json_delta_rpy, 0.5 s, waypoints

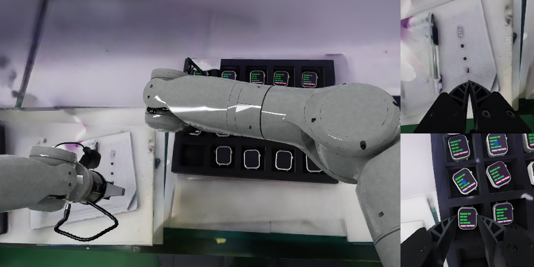R 372 134 21, 11 -4 -99, -15 -99 2, 37. L 208 339 30, 0 0 -100, -9 -100 0, 5. Camera 137 -2 846, 26 14 -96, 3 -99 -14

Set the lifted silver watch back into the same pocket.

{"right": {"position": {"x": 0.1, "y": 0.2, "z": 0.0}, "rotation": {"roll": 0.1, "pitch": 0.0, "yaw": 0.2}, "grip": 0.33}, "left": {"position": {"x": 0.8, "y": 0.6, "z": -8.8}, "rotation": {"roll": 0.0, "pitch": -0.1, "yaw": 0.0}, "grip": 0.02}}
